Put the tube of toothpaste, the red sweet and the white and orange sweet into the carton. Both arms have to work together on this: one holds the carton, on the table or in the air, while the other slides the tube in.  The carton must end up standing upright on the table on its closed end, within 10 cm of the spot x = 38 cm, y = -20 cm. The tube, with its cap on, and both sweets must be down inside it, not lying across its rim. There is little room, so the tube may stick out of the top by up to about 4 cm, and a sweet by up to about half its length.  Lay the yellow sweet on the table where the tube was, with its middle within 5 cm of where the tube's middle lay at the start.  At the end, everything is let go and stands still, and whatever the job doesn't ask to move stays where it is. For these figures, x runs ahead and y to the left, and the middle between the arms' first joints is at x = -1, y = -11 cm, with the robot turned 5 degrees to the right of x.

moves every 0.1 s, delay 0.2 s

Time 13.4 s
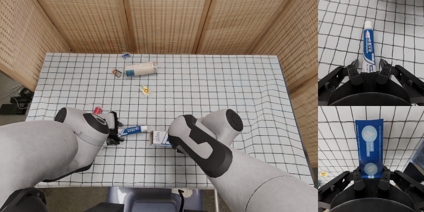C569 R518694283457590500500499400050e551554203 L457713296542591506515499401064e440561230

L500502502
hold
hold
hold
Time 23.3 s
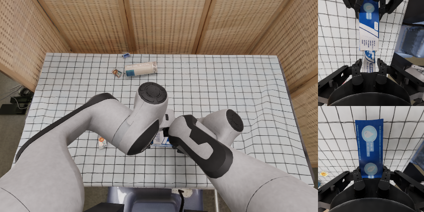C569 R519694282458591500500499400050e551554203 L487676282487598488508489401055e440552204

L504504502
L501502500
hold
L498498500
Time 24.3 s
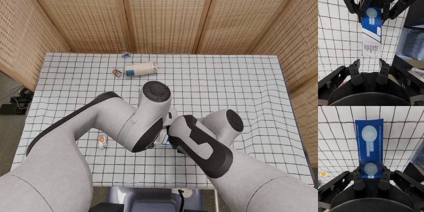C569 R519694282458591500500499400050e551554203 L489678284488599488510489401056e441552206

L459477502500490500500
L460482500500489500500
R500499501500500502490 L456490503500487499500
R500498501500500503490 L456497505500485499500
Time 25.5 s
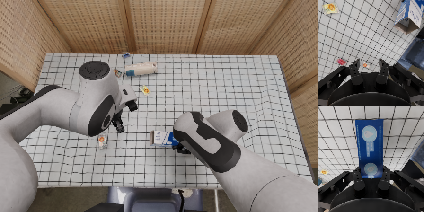C569 R518693282450587499499499400050e552554203 L457674298496599490550494414056e434552204

R500491502501500511490 L463525522502482500500
R501491502501499511490 L463523523502482500500
R500491503501499512490 L463523525501482500500
R500491503501500512490 L463523526501482500500
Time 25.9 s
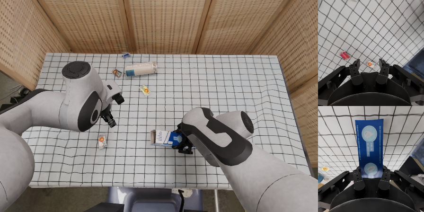C569 R518691282444583499499499400050e553554203 L447680304499600492563495423056e434553210

R500491503501500512490 L463523527502482500500
R500492503501500512490 L465528526502482501500
R500492504501500512490 L467531525502482501500
R500493504501500511490 L471532522501483501500
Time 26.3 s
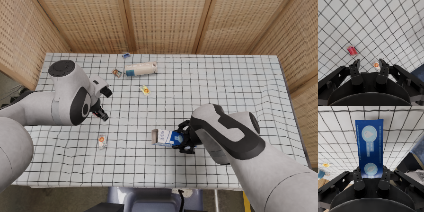C569 R518689282436577499500499400050e554554203 L436686310501600495577496436056e433555217

R500494504501500512490 L475537520501483501500
R500494504501500512490 L478540518501483501500
R500495505501500512490 L481541516502484501500
R500497505501500509490 L487530512501490501500
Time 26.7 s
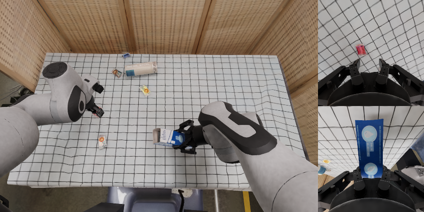C569 R518687282429571499500499400050e555554204 L427694316501600497587498451056e433559226

R500499505501500506490 L490527509500493501500
R499499505501500504490 L494524507500495501500
R499499504501500504490 L495522506501495501500
R499499504501500503490 L495521505501496501500
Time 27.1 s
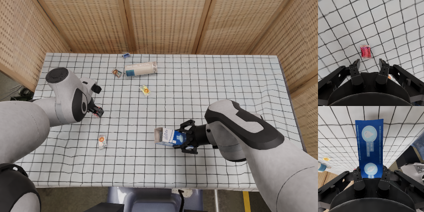C569 R518686282425566499500498400050e557554205 L424704319501600498592498462056e434563234

R500500503 L496519504500497501500
R500501502 L497516504
L497514505500498500500
L497513505
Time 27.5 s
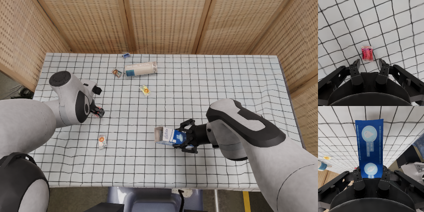C569 R518686283424565500500499400050e557555206 L422710319500600499594499466056e434566238

L498513504501498500500
L498513503
L499510503
L500507502
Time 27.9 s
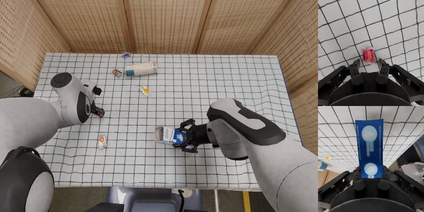C569 R518686283423564500500499400050e557555207 L422713320501600499595499468056e435568240

L500504503
L501503503
L501502503
L501503502
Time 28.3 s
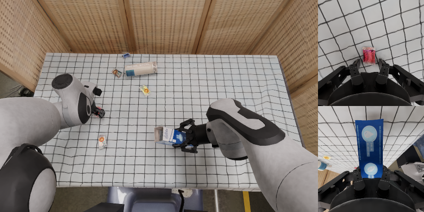C569 R518686283423564499500499400050e557555207 L421714320500600499595499469056e435568241

L500503502
L500502501
hold
hold
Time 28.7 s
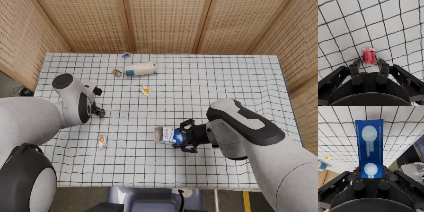C569 R518686283423564499500499400050e557555207 L422714320500600499595499468056e435569241

hold
hold
L500500500500500500460
L500500500500500500460
L500500499500500500460
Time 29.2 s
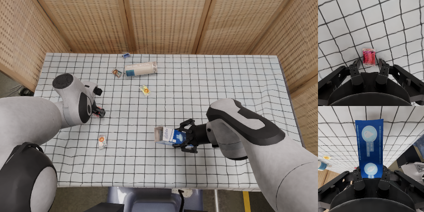C569 R518686283423564499500499400050e557555207 L422714321500600500595499469052e435569242

L503500496499501500460
L505501495499501500465
L505501495499501500465
L505501495499501500466
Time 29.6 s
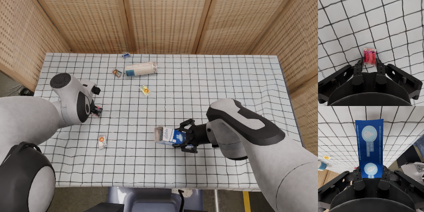C569 R518686283423564499500499400050e557555207 L420713321500600500595500470034e434569241

L505501495
L505501495
L505501495
L505501495
L509487493498502500490
L513472491497503500490
L520455486492509499490
L523440482488513498490
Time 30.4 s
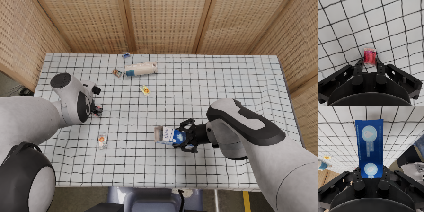C569 R518686283423564500500499400050e557555207 L422713321501600500595499468034e434567240

L526433478485517498490
L529432476484519498490
L534439472482521499490
L538446470482521500490
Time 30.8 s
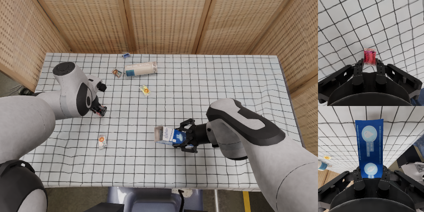C569 R518686283423564500500499400050e557555207 L430701318503599489590492458034e435563234

L541452469481522501490
L541455469481522502490
L540455470481523503490
L538455471481523504490
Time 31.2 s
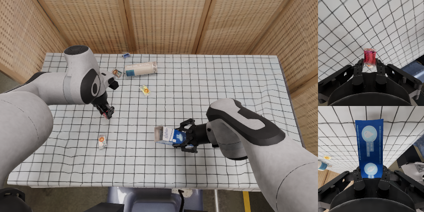C569 R518686283423564500500499400050e557555207 L445686309501596470580481443034e437560228

L537454472482522505490
L536454474482522505490
L536455475482522506490
L536456477482522507490
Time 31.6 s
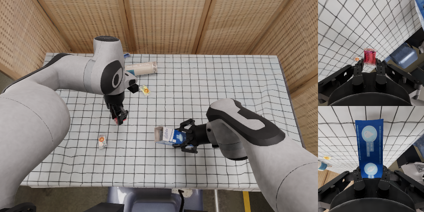C569 R518686283423564500500499400050e557555207 L462672298490587452565469430034e442560227

L536458479482522509490
L537460480482522509490
L535465484483521509490
L530471489485518509490
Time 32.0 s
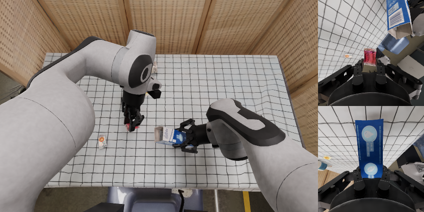C569 R518686283424564500500499400050e557555206 L477660288475577442551459424034e448562228

L521478495489514508490
L516487500491512508490
L512492503492510507490
L508495505493509507490
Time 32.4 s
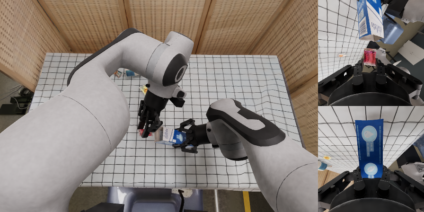C569 R518686283424564500500499400050e557555206 L487654283462569438542453422034e454565231

L505498507495506506490
L502500508497504505490
L499499508498503504490
L497498507499502504490
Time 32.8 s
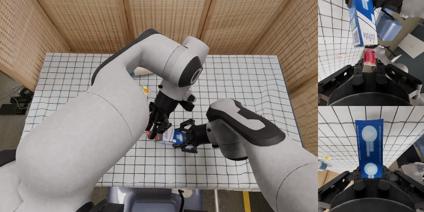C569 R518686283424564500500499400050e557555206 L493656282456564437538450422034e459570235

L496497506500502504490
L496495505500502504490
L496496505500502504490
L496497505500501504490
